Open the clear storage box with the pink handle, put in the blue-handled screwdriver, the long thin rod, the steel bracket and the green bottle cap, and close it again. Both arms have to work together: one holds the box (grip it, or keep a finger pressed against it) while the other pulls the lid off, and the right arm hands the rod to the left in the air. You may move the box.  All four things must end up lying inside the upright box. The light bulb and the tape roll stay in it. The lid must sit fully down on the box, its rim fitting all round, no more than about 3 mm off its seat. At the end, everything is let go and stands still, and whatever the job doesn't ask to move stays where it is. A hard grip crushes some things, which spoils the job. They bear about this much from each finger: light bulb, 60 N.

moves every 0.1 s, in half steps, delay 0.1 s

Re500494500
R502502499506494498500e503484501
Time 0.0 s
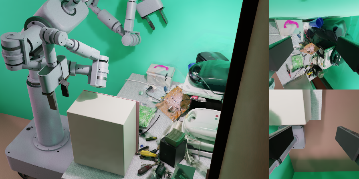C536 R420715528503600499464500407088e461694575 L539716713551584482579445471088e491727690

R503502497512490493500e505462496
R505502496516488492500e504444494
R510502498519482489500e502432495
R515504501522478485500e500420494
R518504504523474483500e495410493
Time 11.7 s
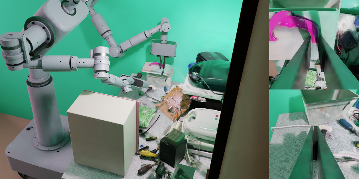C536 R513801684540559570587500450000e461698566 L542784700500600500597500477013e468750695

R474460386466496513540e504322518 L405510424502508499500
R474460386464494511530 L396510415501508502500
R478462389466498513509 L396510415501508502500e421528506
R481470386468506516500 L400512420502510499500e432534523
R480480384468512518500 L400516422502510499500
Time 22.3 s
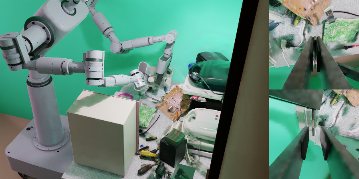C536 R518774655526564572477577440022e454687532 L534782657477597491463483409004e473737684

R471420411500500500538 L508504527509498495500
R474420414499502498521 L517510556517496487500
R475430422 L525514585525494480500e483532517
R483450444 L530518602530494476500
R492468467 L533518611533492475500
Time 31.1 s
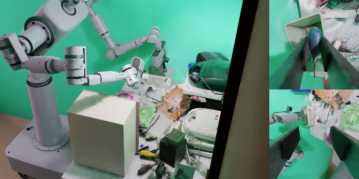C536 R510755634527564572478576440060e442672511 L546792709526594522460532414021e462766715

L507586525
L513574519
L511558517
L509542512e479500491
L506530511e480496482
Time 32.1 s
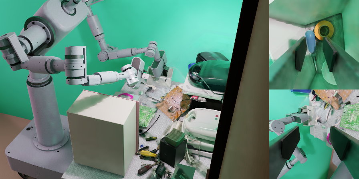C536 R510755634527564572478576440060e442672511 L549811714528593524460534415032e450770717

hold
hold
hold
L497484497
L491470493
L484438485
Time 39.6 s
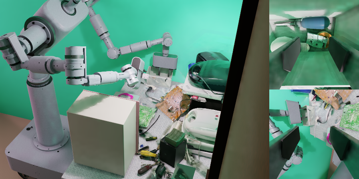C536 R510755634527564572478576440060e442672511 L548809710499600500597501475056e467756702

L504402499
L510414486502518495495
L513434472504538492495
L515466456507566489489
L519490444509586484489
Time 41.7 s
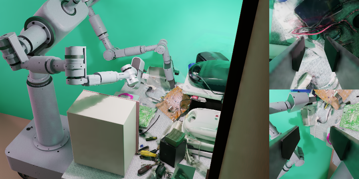C536 R510755634527564572478576440060e442672511 L561809683523597498491500400038e462758701

L504536500501496508500
L506544500502494510500e516484485
L506534500500496506500e509484484
L506524500
L505516502
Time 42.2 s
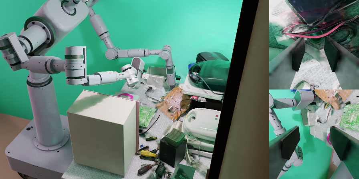C536 R510755634527564572478576440060e442672511 L563817683518598499494500400038e464756700

L504508505
L500508504
L499504503e496494491
L498504501e496494491
L500500500
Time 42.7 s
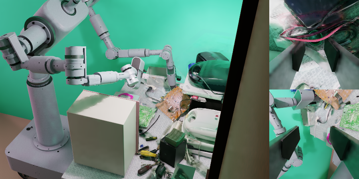C536 R510755634527564572478576440060e442672511 L563817683518598498494499400038e464756699

L500500500
L494494500
L490484502
L492482495
L497490493
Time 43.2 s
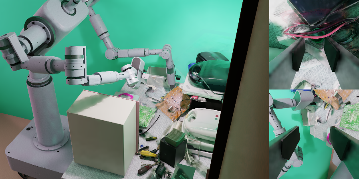C536 R510755634527564572478576440060e442672511 L562816684518598499495500400038e464756699

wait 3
L502502499
L503504501
L503504501
L503504501
L504504500
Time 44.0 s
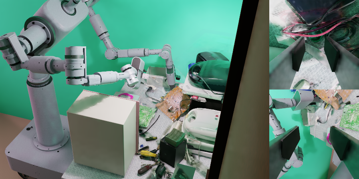C536 R510755634527564572478576440060e442672511 L562816683518598499494500400038e464755698

hold
L502502499
L502504499
L502506499
L502504499
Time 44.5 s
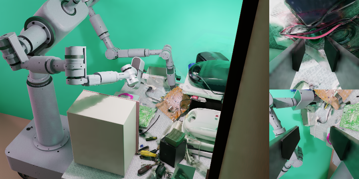C536 R510755634527564572478576440060e442672511 L562817683518598499494500400038e464755698

L500504500
L500500500
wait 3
L498500501501500502500
L498498501500500504500
L498496501500500506500
hold
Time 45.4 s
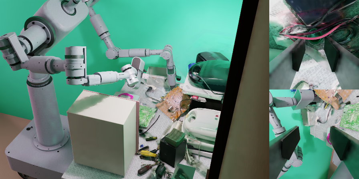C536 R510755634527564572478576440060e442672511 L562817683516599499495499400038e466755698

L498498501500500506495
L496498500502500510495
L497496499502502512489
L500496500500502513489e527476488
L502500499500500506489e515482488
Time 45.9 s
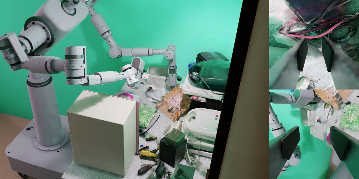C536 R510755634527564572478576440060e442672511 L561817683508600500494500400027e470752698

L500502500499498503489
L497502499499500503493
hold
L500502500
L500504500
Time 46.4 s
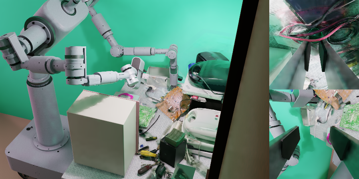C536 R510755634527564572478576440060e442672511 L562817683506600500494500400015e472750697

L498504501
hold
L497502499
L497504499
L500500500
L500500500
L498500501
L498496501
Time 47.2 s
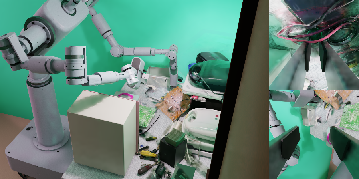C536 R510755634527564572478576440060e442672511 L562817683507600499494500400015e472750697

L496496501
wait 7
L495500498
L489500500
L485502501
L485502499
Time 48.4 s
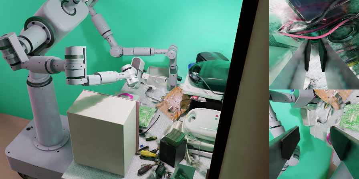C536 R510755634527564572478576440060e442672511 L560817683506600499495500400015e471751697

L489502498
L490502497
L490502497
L490502497
L491500499
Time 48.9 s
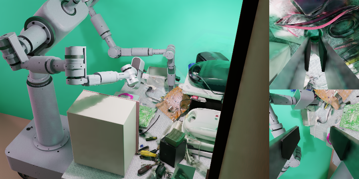C536 R510755634527564572478576440060e442672511 L558817683506600500494500400015e468752696

L492500496
L492502496
L493502498
L493500498
L495500498
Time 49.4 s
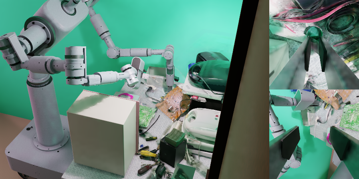C536 R510755634527564572478576440060e442672511 L556817682506600500494500400015e467752695

L495502498
L495500498
L496500500
L497502499
L495502498
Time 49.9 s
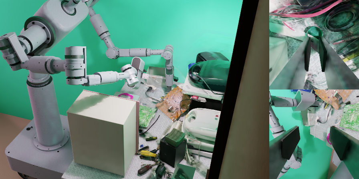C536 R510755634527564572478576440060e442672511 L555817682506600500494500400015e466752695

L495500498
L495500498
L495500498
L495500498
L495502498
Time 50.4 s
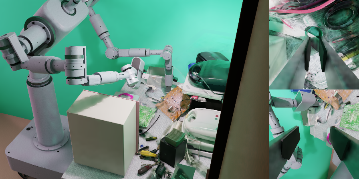C536 R510755634527564572478576440060e442672511 L554817682506600500494500400015e465752695

L497502499
hold
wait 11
L500496500
L500492500
L504492500502504499526
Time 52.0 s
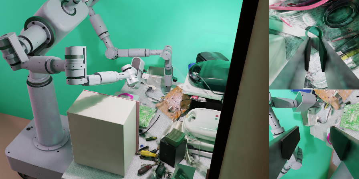C536 R510755634527564572478576440060e442672511 L553817681506600500494500400015e464752695

L509494501504506499526
L511494500506508500510
L511494500506508500500
L509502501
L504510500502502499500
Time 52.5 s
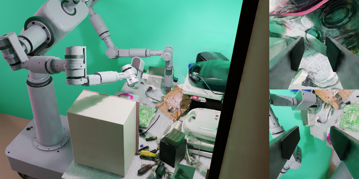C536 R510755634527564572478576440060e442672511 L554817681506600503488504401041e466752695

L502512499
L502514499
L501508502500500500495
L501502502500500500495
L502500499500500500489
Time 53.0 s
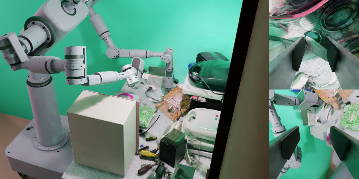C536 R510755634527564572478576440060e442672511 L555819681506600504488504401038e466752695

L502500499500500500489
L500500500499500498489
L500498500499500498489
L500500500500500500489
L502500499500500500495
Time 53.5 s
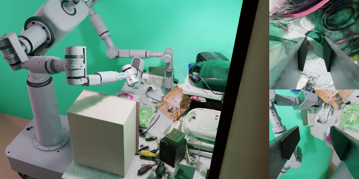C536 R510755634527564572478576440060e442672511 L555819681506600504488504401027e466752695

L500500500500502500495
L500500500500500500495
L500500500500500500505
L500486500
L498470501
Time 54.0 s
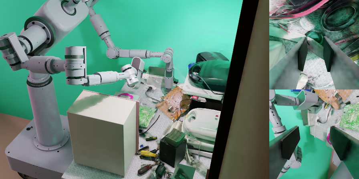C536 R510755634527564572478576440060e442672511 L555819681506600504488504401027e466751695

L497448497
L499426496
L498404494
L498388494
L497410510497476499500e523486498
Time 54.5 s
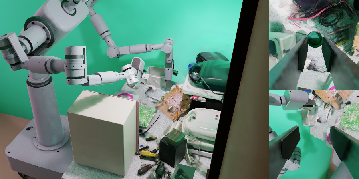C536 R510755634527564572478576440060e442672511 L553797681505600504488505401027e468748692

L499440526497452499500e521496509
L498474546497430499500
L498496556496412500500
L495502560494410502500
L493502560494408502500e512512521
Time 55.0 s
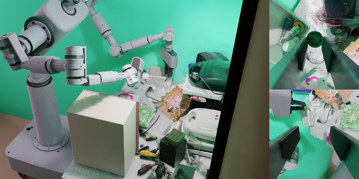C536 R510755634527564572478576440060e442672511 L553789693503600503555501417027e471746692

L493502556494412502500e512516527
L498502556496418501500
L497514544498436501500
L496524529498454501500
L496554517498476501500e490532531
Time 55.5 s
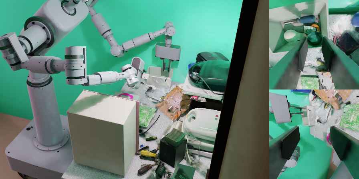C536 R510755634527564572478576440060e442672511 L551792706501600501596500472027e472749695

L498580505498494501500e481542539
L498574505
L497556503
L496540501
L498528501
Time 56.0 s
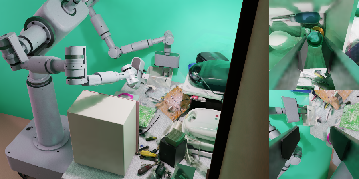C536 R510755634527564572478576440060e442672511 L551807706501600500597499475027e468754700

L498514501501500502514
L498504501500500500509
hold
hold
hold
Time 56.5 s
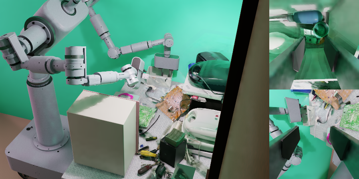C536 R510755634527564572478576440060e442672511 L551810707500600500597500475037e467755700

hold
L500490500
L500476500
L500448500
L498424501
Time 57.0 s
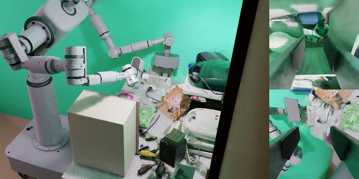C536 R510755634527564572478576440060e442672511 L550807707500600500597500475037e468754700

L491420505500498500513
L481422513500498500513
L485444510e511500507
L491468505e507506512
L500486504
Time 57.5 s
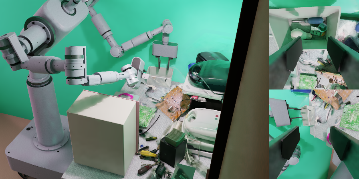C536 R510755634527564572478576440060e442672511 L547788708500600500597500475050e472751698

hold
hold
hold
L489502489500500500495
L478504481500502500495
L457508460500504500489
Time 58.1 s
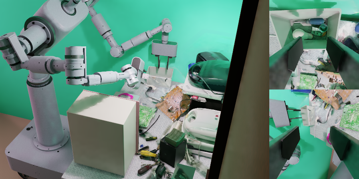C536 R510755634527564572478576440060e442672511 L545788708500600500597500476047e470752698

L438512444500504500489
L423516431498504501489e427522487
L413518422498506501489e421524493
L412518420500508500490
L412518420501506502493
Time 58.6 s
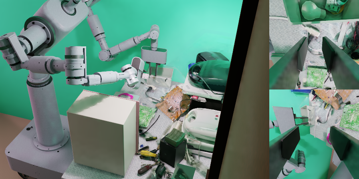C536 R510755634527564572478576440060e442672511 L525792689500600500596500471026e451757695

L409518417499508503500e432526517
L412518420498508501500e438528523
L416532425500506500500
L419542426500506500500
L433556442
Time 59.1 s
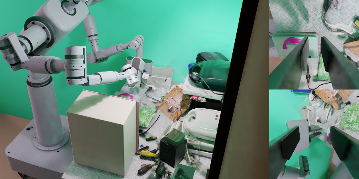C536 R510755634527564572478576440060e442672511 L502798667500600499594499467023e434762697

L451568454
L467552470
L479532484
L491514493
L497504499
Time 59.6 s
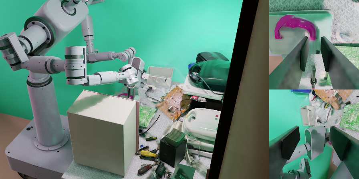C536 R510755634527564572478576440060e442672511 L495809660500600499594500466023e425764700

hold
hold
L498512501
L496524501500498500500
L494522502
L496516501
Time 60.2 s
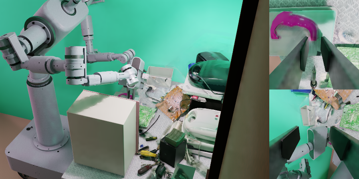C536 R510755634527564572478576440060e442672511 L494813659500600498594500466023e424764701

L498512501
L500510500
L500504500e492496495
Le491494493
hold
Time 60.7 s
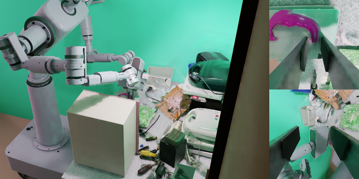C536 R510755634527564572478576440060e442672511 L494814659500600498594500467023e423764701

hold
hold
L500500500498498501495
L500498500498498501495
L500500500500498500489
L500500500500500500490
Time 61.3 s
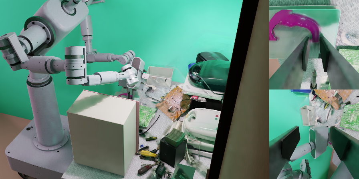C536 R510755634527564572478576440060e442672511 L494814659500600498595499468014e423764701

L498500501500500500493
L500500500500500500495
L500500500500500500494
L500500500500500500505
L500488500
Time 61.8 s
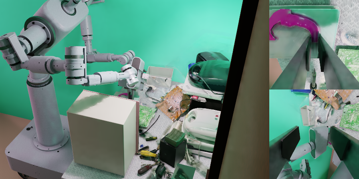C536 R510755634527564572478576440060e442672511 L494814659500600498595499467013e423764701

L500474500
L509450507
L516428515
L529410527
L539396535
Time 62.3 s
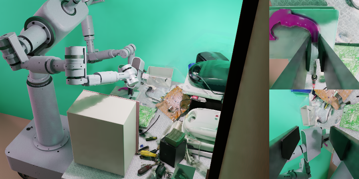C536 R510755634527564572478576440060e442672511 L495800663498600498594501467013e431763699

L566418550497496499500
L588444563
L596472573498494501500
L599488576498494501500e577484499
L602494577500494500500e571478497
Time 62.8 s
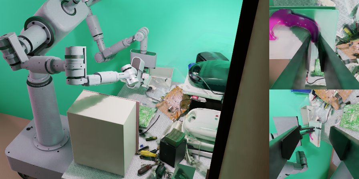C536 R510755634527564572478576440060e442672511 L517787682498600497596501470013e452760699

L596494575499494503500
L596494575
L600492578498496501500e583470512
L595494576499494503500e575460502
L585494567499494503500
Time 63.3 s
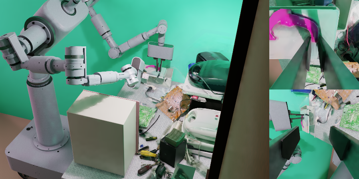C536 R510755634527564572478576440060e442672511 L540786699496600496596503473013e470755702

L566504550
L546512536500498500500e532476499
L522520519e508480480
L504526500
L499520498
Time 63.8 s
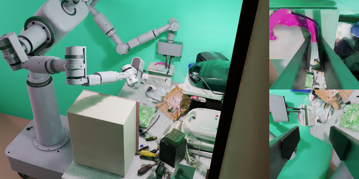C536 R510755634527564572478576440060e442672511 L553789710496600496597503476013e480749703

L498516501
L500512500e494492485
L499508498e496488482
L493504498
L490500502
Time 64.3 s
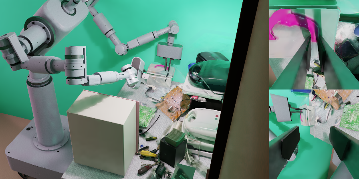C536 R510755634527564572478576440060e442672511 L553793710495600496597504476013e478749701

L489500504
L486500503
L492502501499500496500
L498504501497500493500
L499502496
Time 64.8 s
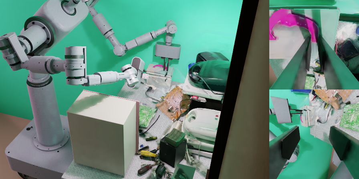C536 R510755634527564572478576440060e442672511 L551793710497600495597501476013e476750700

L497500493
L498500490
L498500488
L500502494504500499500
L501506497507500497500
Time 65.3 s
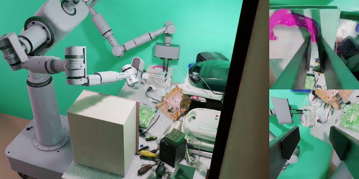C536 R510755634527564572478576440060e442672511 L550793708499600495597500476013e474751700

L500508500507500497500
L500508500506500498500
hold
hold
hold
